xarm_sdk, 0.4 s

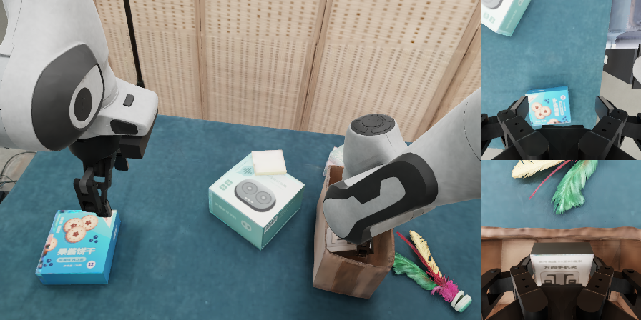R 455 -210 67, -1 -19 -98, -100 10 -1, 66. L 334 254 316, 3 1 -100, -100 -1 -3, 85. Camera -39 31 803, 69 5 -73, 10 -99 3
right.set_servo_cartesian([455.1, -209.5, 67.0, -179.7, -10.9, -95.8])
right.set_gripper_position(663)
left.set_servo_cartesian([334.3, 254.1, 315.7, -178.1, 0.4, -89.4])
left.set_gripper_position(849)

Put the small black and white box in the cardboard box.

right.set_servo_cartesian([455.2, -209.4, 66.9, -179.7, -11.0, -95.7])
right.set_gripper_position(850)
